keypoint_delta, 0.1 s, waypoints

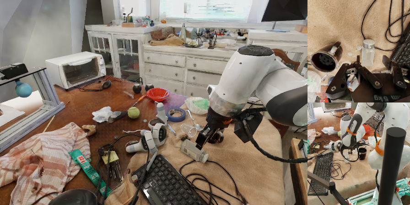R 179 415 405, -13 98 13, -71 0 -71, 65. Camera 506, -1 52 86, 100 1 0

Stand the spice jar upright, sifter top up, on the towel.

R497499502495500497501500503
